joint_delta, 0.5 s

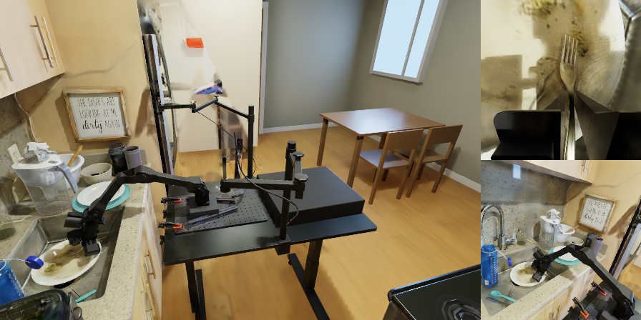R joints 8 155 108 -18 15 -21, 568 32 32, 43 -20 -88, 34 -87 37, 7. Camera 62 1079 936, -21 -87 -45, -97 23 0

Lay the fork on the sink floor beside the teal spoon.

R566482563407528566493
